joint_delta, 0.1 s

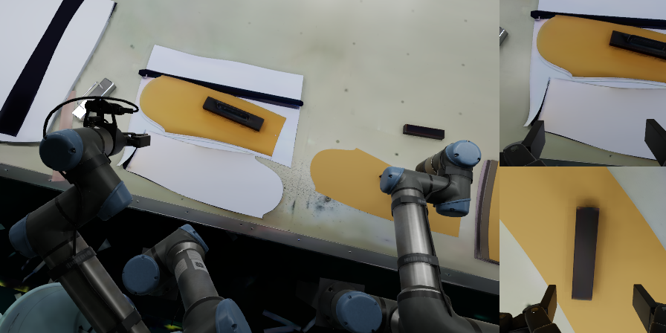R joints -94 -90 -116 -64 89 131, 444 -497 153, 0 -1 -100, -69 72 -1, 70. L joints -44 -53 -112 -85 70 39, 371 392 411, 47 0 -88, 3 -100 1, 88. Camera 84 10 1261, 28 5 -96, 16 -99 0

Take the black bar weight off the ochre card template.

R490485502510511534499
